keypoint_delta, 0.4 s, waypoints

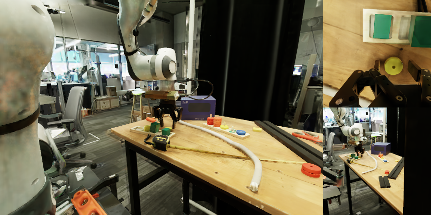R 24 244 719, -1 100 -1, -89 0 47, 54. Camera 267, 0 21 98, 100 2 0

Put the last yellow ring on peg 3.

R501507507497500503505500500
